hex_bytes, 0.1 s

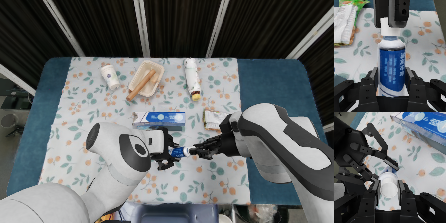R 91 655 117, -75 66 -1, 54 62 57, 25. L 22 705 114, 65 76 0, 1 -2 -100, 36. Camera 847, -1 93 36, 100 1 0

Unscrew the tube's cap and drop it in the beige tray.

7F57F97CE80D802806FF17FB7F47F8800800800FFC
